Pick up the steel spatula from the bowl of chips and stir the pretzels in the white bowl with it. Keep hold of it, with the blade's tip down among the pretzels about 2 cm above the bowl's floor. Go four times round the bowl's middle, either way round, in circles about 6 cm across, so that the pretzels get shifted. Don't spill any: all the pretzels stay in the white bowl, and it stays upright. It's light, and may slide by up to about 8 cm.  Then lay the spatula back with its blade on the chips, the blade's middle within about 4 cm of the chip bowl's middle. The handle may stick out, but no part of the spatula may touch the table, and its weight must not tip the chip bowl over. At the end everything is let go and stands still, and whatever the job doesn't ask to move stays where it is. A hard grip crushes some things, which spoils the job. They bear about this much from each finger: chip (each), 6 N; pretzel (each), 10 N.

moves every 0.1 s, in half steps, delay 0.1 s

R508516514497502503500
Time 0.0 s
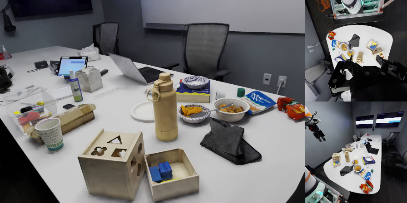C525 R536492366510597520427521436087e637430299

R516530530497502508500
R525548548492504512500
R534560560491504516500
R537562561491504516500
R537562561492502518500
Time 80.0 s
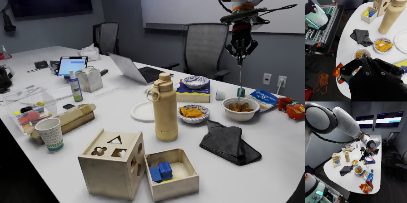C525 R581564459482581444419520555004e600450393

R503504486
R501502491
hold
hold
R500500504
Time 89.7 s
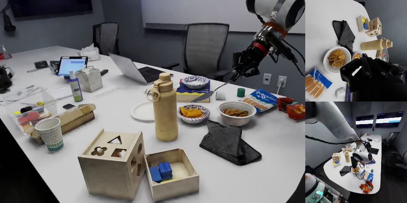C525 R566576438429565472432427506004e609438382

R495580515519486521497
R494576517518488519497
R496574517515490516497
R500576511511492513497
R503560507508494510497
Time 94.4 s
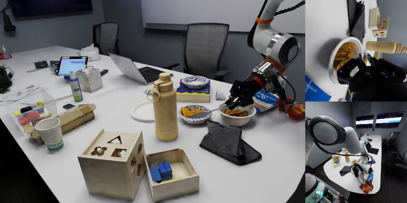C525 R566602441422557474444418490028e613459401

R500500494
R500500496
hold
hold
hold
hold
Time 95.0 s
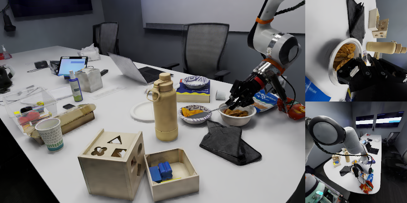C525 R566602441422556473444418490028e614459401

hold
R517490500
R535478497
R551464499501504497500
R561450502500508496500
R562438510499516486500
R558432516496524478500
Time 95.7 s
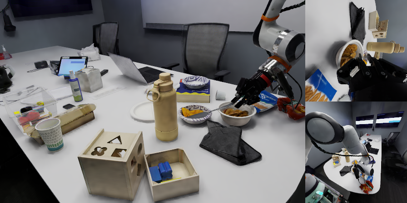C525 R573599441422557474443419492028e615456399

R552430523495530472500
R546434525495534465500
R543442526495536461500
R539446523495536459500
R540452525495536459500
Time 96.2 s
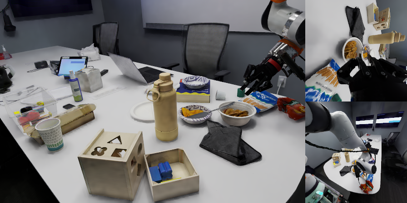C525 R583587448430570486429430510028e614444389

R543456526495536459500
R549464532495538461500
R553470537495538461500
R559480541494538462500
R563488546494538462500
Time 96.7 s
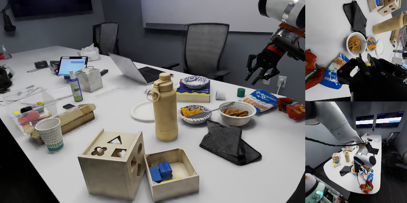C525 R592581455446584496419449530028e610437381

R565500552495538461500
R568508559495538461500
R569518567496536463500
R572526575496536463500
R556528566497526471500
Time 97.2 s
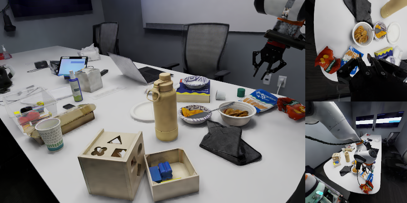C525 R604580463465594501420470551028e607437381

R559538569498526473500
R561544573497526471500
R556542566499524475500
R558544572498524473500
R556542570498522473500
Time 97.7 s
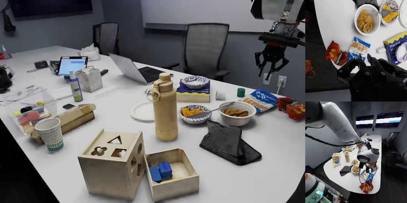C525 R614584471480598501426484565028e604442386

R554540571498522473500
R538534558501514480500
R531532552502512482500
R529528547500510485500
R528524545500510485500
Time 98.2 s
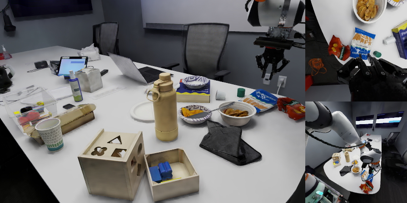C525 R621589478491600500432494573028e600448391

R525522542501510487500
R521520537502508488500
R518520534501506491500
R517518532501506491500
R516518530501506491500
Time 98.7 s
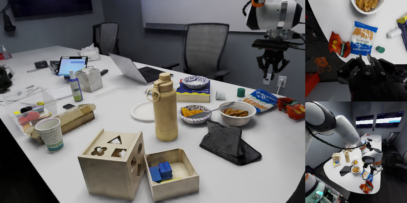C525 R625590481497600500436498577028e599451394

R514516529499504492500
R510516524500502494500
R504514520
R501512514
R499510513
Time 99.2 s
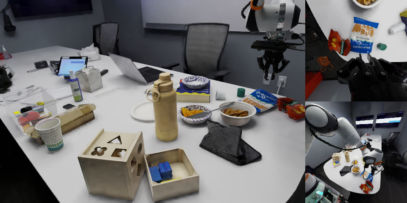C525 R627591483500600500438499578028e598454395

R499508513
R498508512
R500506506
R501504504
hold
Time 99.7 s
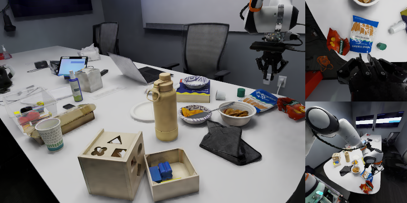C525 R627593485501600500437500578028e597455396

hold
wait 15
R517512506500504500500
R537526513500508500500
R553550520500512500500
R564572526500516500500
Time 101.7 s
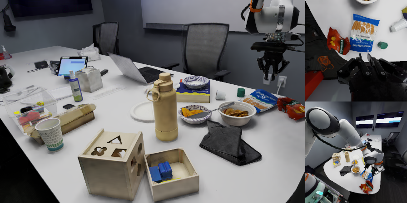C525 R631593485501600500439501580028e598457398

R550572530501514502500
R538588530501514502500
R527600530503514501500
R515584528503510501500
R511590528504506500500
